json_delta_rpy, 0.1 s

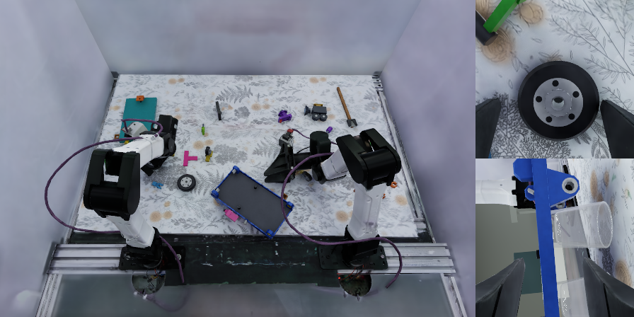R 247 -56 75, -6 99 -11, 0 -11 -99, 46. L 329 348 33, 33 61 -72, 86 -51 -4, 78. Camera -194 36 937, 50 1 -86, 0 -100 -1

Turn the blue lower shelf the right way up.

{"left": {"position": {"x": 0.1, "y": -0.9, "z": 1.9}, "grip": 0.86}}
